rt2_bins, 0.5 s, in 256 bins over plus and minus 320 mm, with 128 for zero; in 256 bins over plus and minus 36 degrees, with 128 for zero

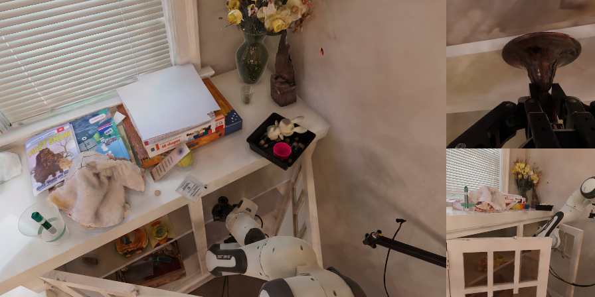R 694 -382 73, 66 -27 -70, 42 91 4, 22. Camera 307 4 1153, 45 -43 -78, -69 -72 1

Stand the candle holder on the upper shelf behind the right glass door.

0 138 126 121 128 126 127 254
